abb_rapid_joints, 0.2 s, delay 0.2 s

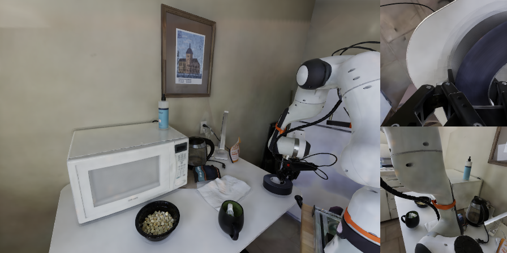R joints -49 35 -12 -132 23 165 -35, 202 -454 32, -3 0 -100, 74 68 -2, 42. Camera 210 545 606, 57 -77 -29, -80 -60 4
MoveAbsJ [-49.2,35.3,-12.2,-131.5,22.8,164.9,-34.6], vmax, fine, tool0;
g_MoveTo 41.9;

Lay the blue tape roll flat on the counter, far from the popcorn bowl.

MoveAbsJ [-52.4,37.5,-9.5,-128.7,23.9,165.2,-37.0], vmax, fine, tool0;
g_MoveTo 2.3;
